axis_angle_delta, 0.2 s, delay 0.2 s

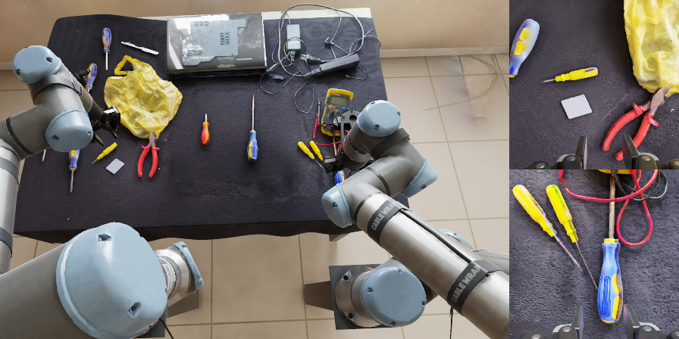R 332 -273 76, 0 0 -100, 3 -100 0, 41. L 427 369 153, 0 0 -100, 53 -85 0, 36. Camera 23 -15 953, 35 -1 -94, -4 -100 0

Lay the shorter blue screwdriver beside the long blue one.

right position: -0.7 -0.9 -0.2; rotation: -0.07 0.79 0.61 0.3
left position: 0.0 0.0 0.0; gripper: 3.6
